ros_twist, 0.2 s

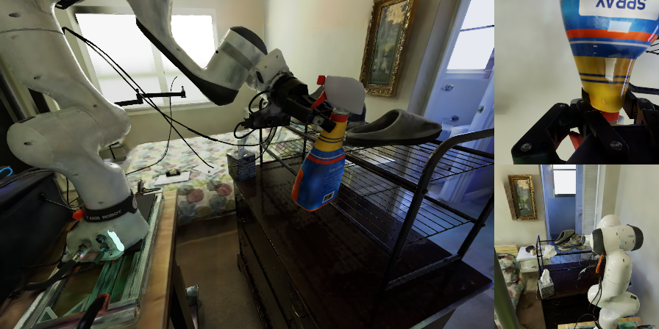R 536 -214 420, 31 -88 -36, 92 37 -12, 42. Camera 273 -552 528, 20 88 -43, 97 -25 -5

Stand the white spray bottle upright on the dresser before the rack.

twist: {linear: {x: -0.003, y: 0.007, z: -0.134}, angular: {x: -0.08, y: -0.03, z: -0.28}}
gripper: {position: 0.004}
